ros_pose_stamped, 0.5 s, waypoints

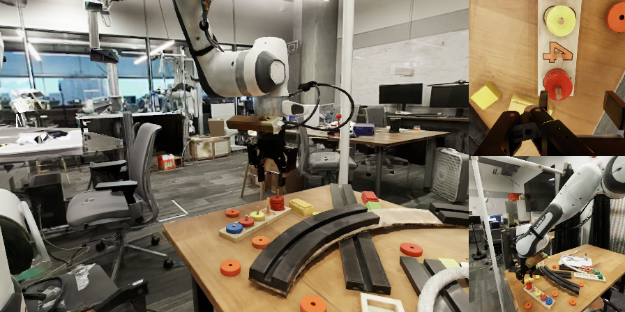R 589 186 86, 0 0 -100, -13 99 0, 57. Camera 68 -301 305, 62 76 -21, 77 -64 -2
pose: {position: {x: 0.5886, y: 0.1860, z: 0.0861}, orientation: {x: 0.067, y: -0.998, z: 0.000, w: 0.000}}
gripper: {position: 0.0572}

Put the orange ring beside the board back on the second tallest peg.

pose: {position: {x: 0.5009, y: 0.2409, z: 0.0696}, orientation: {x: 0.057, y: -0.998, z: 0.002, w: 0.001}}
gripper: {position: 0.0574}
